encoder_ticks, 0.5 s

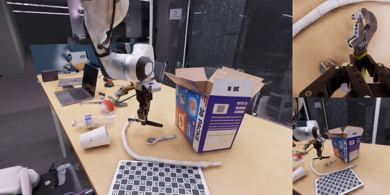R joints 32 32 0 -113 -2 145 82, 523 322 67, 0 0 -100, 77 64 0, 25. Camera 166 -208 454, 53 76 -38, 82 -57 0
2407,2411,2048,762,2026,3697,2985,25

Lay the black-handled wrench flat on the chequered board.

2408,2413,2048,761,2027,3699,2986,0
